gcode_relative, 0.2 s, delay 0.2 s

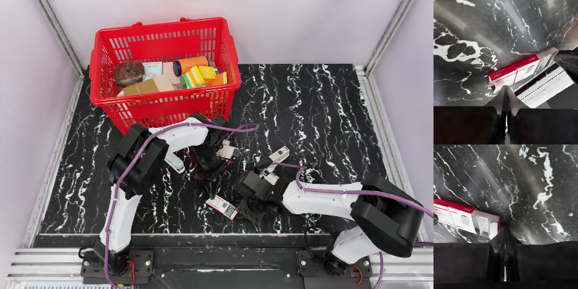R 145 -47 14, 28 24 -93, -50 -79 -36, 0. L 203 36 27, -41 -30 -86, -45 -76 48, 0. Camera -170 13 957, 51 1 -86, 0 -100 -1

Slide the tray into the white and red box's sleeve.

T1 G91 G1 X2.6 Y3.6 Z-0.1 A0.0 B0.0 C0.0 S0.3
T2 G91 G1 X0.0 Y0.0 Z0.0 A0.0 B0.0 C0.0 S0.2
